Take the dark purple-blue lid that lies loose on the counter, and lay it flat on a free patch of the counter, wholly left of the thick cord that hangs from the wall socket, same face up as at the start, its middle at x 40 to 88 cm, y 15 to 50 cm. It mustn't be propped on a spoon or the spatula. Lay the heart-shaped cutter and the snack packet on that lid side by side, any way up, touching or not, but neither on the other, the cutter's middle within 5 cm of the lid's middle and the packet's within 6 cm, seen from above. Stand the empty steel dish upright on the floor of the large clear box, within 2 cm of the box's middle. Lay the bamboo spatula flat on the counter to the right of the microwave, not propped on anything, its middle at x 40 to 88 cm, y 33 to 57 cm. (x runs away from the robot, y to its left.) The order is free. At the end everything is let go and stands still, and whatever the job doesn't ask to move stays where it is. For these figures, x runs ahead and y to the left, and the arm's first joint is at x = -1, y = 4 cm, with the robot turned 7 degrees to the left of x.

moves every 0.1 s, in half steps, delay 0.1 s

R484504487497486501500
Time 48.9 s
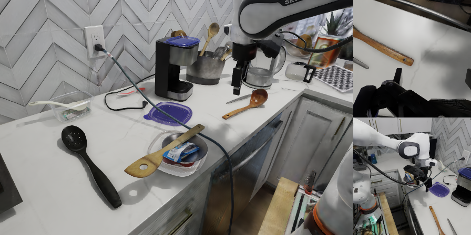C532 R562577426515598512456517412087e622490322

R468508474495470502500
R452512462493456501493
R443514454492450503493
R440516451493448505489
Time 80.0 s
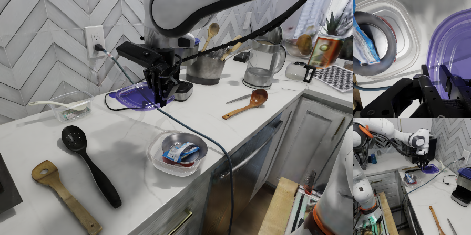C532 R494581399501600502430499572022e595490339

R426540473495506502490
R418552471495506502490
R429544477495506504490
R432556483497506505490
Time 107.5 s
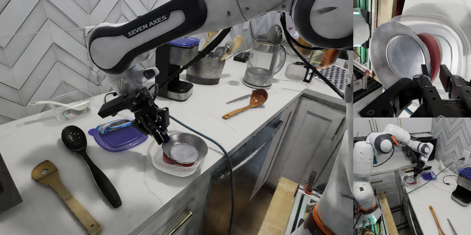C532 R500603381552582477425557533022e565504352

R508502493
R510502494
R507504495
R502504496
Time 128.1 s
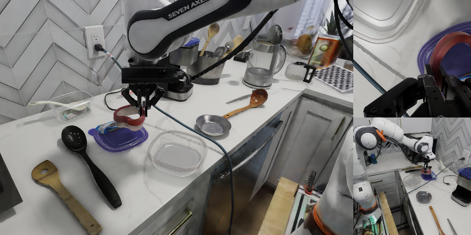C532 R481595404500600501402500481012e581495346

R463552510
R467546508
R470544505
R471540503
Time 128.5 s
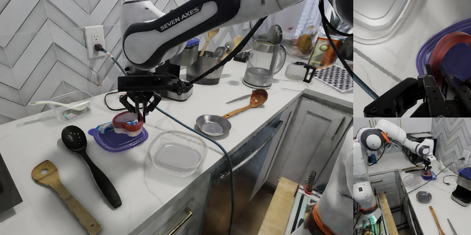C532 R480601405502600500402502483012e577497348

R474538502
R477536501
R478536500
R479532501
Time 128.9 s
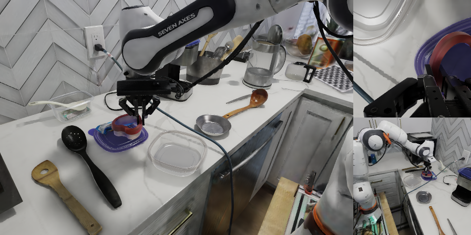C532 R479604405502600500401502483012e576498349

R480532499
R480532499
R481528497
R481526497
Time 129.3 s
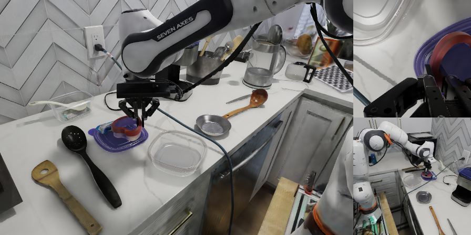C532 R479606406502600500401502483012e575498350

R483522498
R483520498
R483520498
R483520498
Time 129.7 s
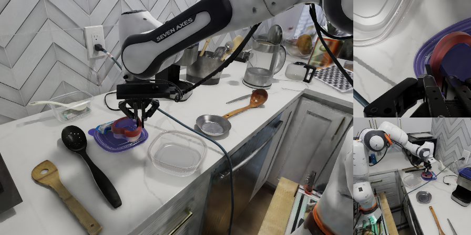C532 R478607406502600500401502483012e575498350

R485518499
R490514502
R496506503
R498500504
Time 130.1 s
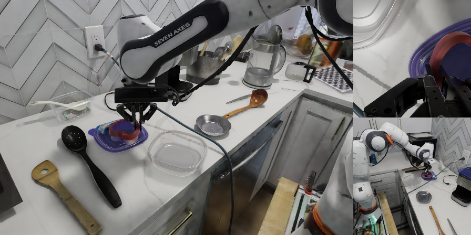C532 R477609405501600500402501483012e574499351

R499496502
R499496502
R498496499
R498496499
R498496499
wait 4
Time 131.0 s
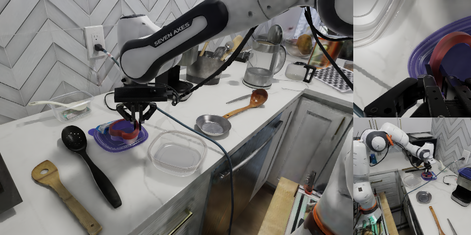C532 R476609405500600500401500483012e573499351

hold
R503500499498500499517
R503498499498500499517
R503498499498500499517
R503498499498500499507
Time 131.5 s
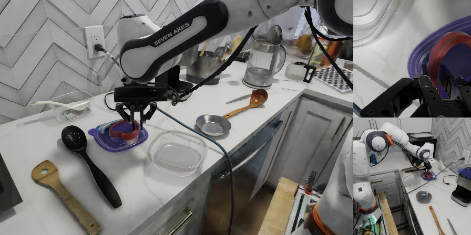C532 R476609406500600500401500483025e573499351

R503474499
R504450497
R527426505496496507500
R553408512494494515500
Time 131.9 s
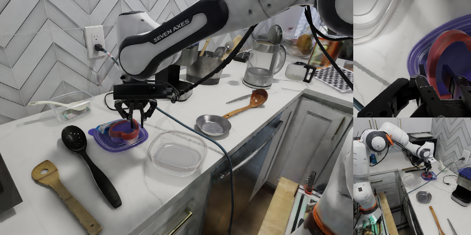C532 R476606406500600500401500483029e575498350

R582426516493494519500
R604450513492494520500
R613474507492492520500
R612494506493492521500
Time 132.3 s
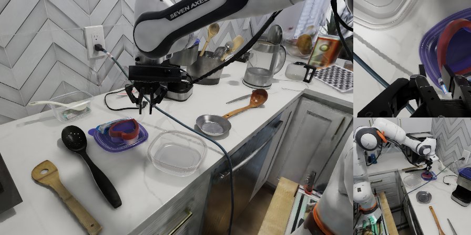C532 R484595411493600498402493481029e583494347

R606506508494492524500
R603510511494494524500
R603512511496494525500
R602512512496494525500
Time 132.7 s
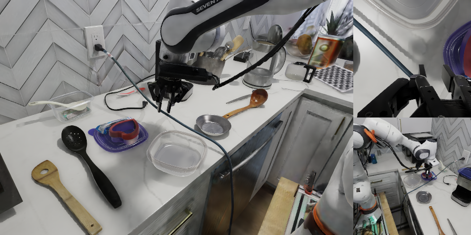C532 R499595414486599494404485478029e593491343

R599512513496494525500
R599510513498494526495
R598510515498496526495
R595510516498496526500
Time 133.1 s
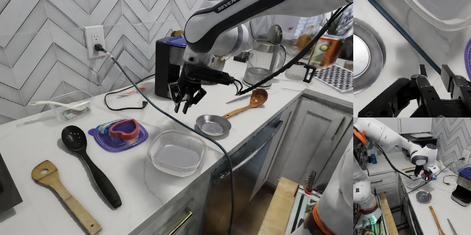C532 R513597418478597490406476475025e601490340

R595510516498496526500
R595510518498496526500
R593510517498496526500
R591510516498496526500
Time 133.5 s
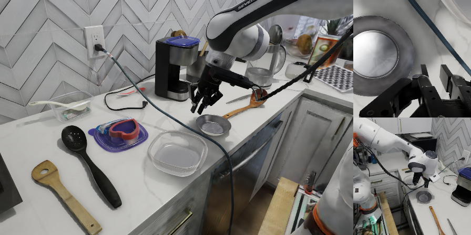C532 R528599422469594487410466474024e606489338

R592510514498496526500
R591508511496494525500
R592506509494494524500
R589506510494494524500
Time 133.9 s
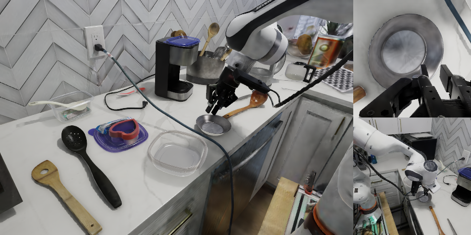C532 R542602426461591485414458472024e611489337

R582504511496496525500
R558504505497496519500
R547504504498498517500
R538506504497498514500
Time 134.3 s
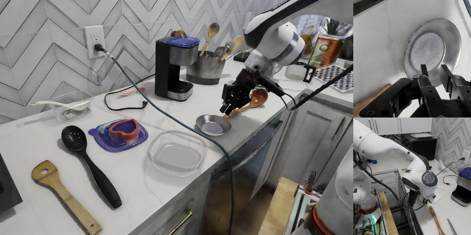C532 R554602429454587482418450471024e613489338

R536506505497498514500
R535508507497498514500
R529508509498498512500
R524506510499500511500
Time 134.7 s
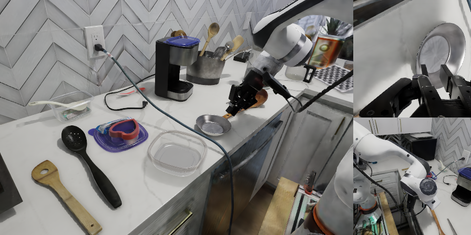C532 R560603429450584480421446471024e614489339

R519504512498500508500
R516502513498500508500
R516502513498500508500
R518504514498500508500
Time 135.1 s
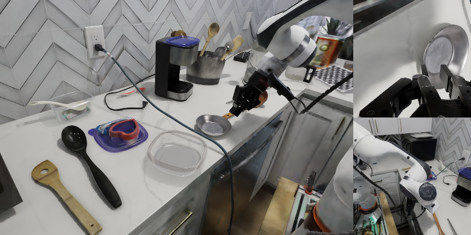C532 R563603429448583479422444470024e614489340

R512504511498500508500
R508502511499502506500
R503502508499502506500
R501500507499502506500
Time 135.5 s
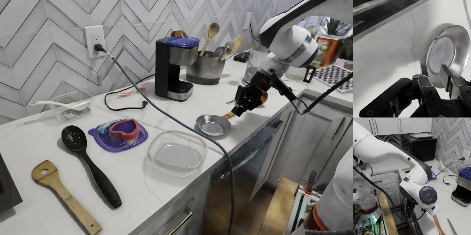C532 R565604430448582478423443470024e614489341

R499500506499502506500
R501500507
R501502507
R500502504
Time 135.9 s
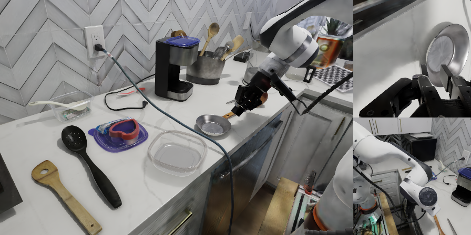C532 R565603431446581478424442471024e613489341

hold
hold
hold
hold
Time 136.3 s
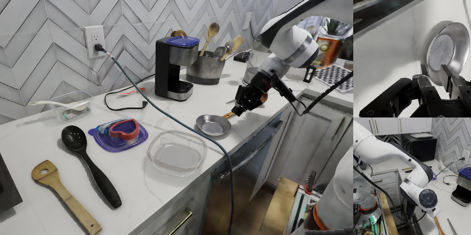C532 R565604431445581478425441471024e613490342

hold
R488516496
R480528494
R476536494
R477542492
R479542493
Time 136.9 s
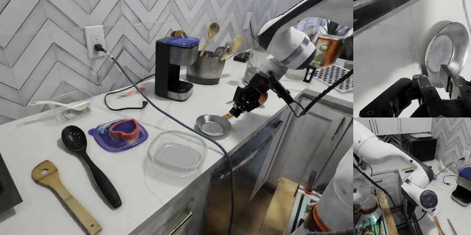C532 R563606430444580477425440472024e611490344

R482538495505500496500
R486532497506502497500
R488528498506502497500
R488526496506502497500
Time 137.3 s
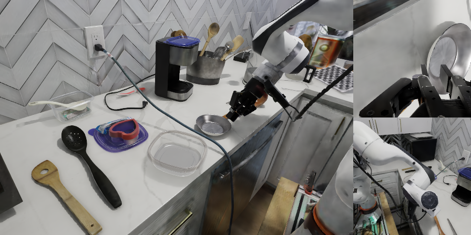C532 R560610430445580476426440472024e609490346

R488524496506502497500
R488524496506502497500
R490524497506502497500
R493520496506502497500
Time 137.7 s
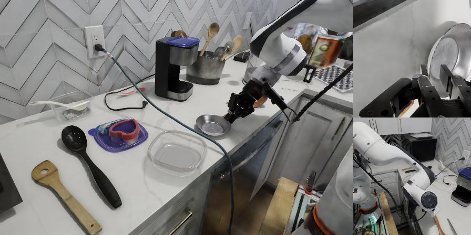C532 R559611429444580476426440471024e608490347

R496518498505502496500
R496514498504502497500
R498512499505502498500
R498512499505502498500
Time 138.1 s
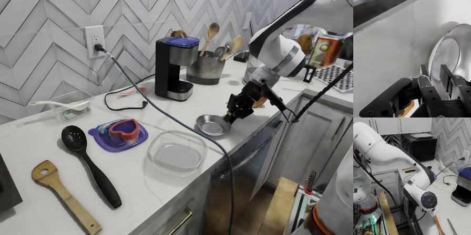C532 R559612429445580476426440471024e607490347

R498512499506502497500
R498510499
R497506496
hold
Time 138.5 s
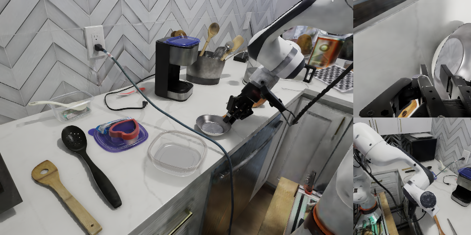C532 R558614429446581478425441470024e607490347

R499496497
R498492499
R498492499
R498492499
